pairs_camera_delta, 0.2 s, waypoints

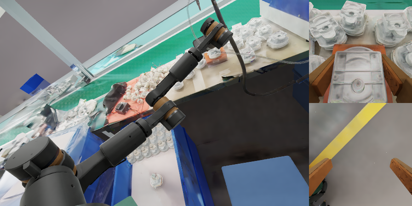R 762 645 202, 67 41 62, 59 23 -78, 72. L 297 -286 756, 42 -8 90, 85 -32 -42, 45. Base. Head 53 59. Camera 511, -51 -61 -61

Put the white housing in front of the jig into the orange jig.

R: position x=+0 y=+0 z=+0 rotation rx=-0.1 ry=-0.1 rz=+0.0 | L: position x=+4 y=+0 z=+1 rotation rx=+0.0 ry=+0.5 rz=-0.2 grip=-5 | base forward=+0 left=+0 turn_left=+0.0
